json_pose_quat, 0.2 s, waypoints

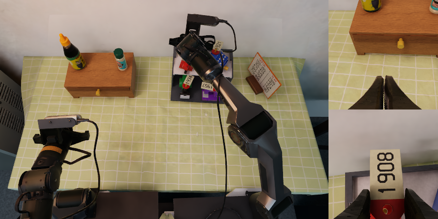R 523 -62 243, 68 -10 -73, -15 -99 0, 29. L 215 317 246, 83 11 -55, 9 -99 -6, 0. Camera -13 19 861, 40 2 -91, 2 -100 -1
{"right": {"position": [0.523, -0.062, 0.243], "rotation": [0.027, 0.926, -0.072, 0.369], "gripper": 0.029}, "left": {"position": [0.215, 0.317, 0.246], "rotation": [0.047, -0.881, -0.028, -0.470], "gripper": 0.000}}

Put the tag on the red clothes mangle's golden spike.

{"right": {"position": [0.523, -0.060, 0.235], "rotation": [0.026, 0.929, -0.070, 0.363], "gripper": 0.000}}
